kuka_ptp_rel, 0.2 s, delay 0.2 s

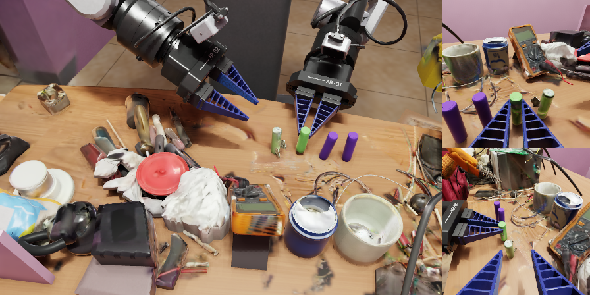R joints -23 -51 69 -100 9 -8 -52, 264 0 104, 31 87 -39, 94 -34 0, 39. L joints 21 13 -32 -72 18 -41 105, 260 102 53, 94 -30 -16, -30 -95 0, 16. Camera 674 4 501, -63 -8 -78, -11 99 -1

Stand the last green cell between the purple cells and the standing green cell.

R: GRIP(40.1)
L: PTP_REL {A1 -1.45, A2 0.71, A3 -1.78, A4 1.78, A5 3.27, A6 -1.41, A7 1.49}
L: GRIP(0.0)
